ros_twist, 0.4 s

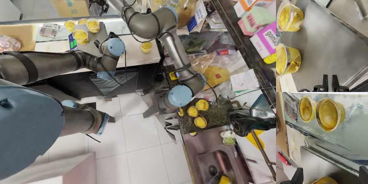R 759 163 162, -29 67 -68, 10 -69 -72, 87. L 399 130 157, 59 37 -72, -45 -58 -68, 9. Camera -113 -3 746, 29 -12 -95, -15 -99 7

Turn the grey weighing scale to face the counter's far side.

right_twist: {linear: {x: 0.000, y: 0.000, z: 0.000}, angular: {x: 0.00, y: 0.00, z: 0.00}}
right_gripper: {position: 0.088}
left_twist: {linear: {x: 0.030, y: -0.173, z: 0.007}, angular: {x: 0.43, y: 0.19, z: -0.82}}
left_gripper: {position: 0.010}
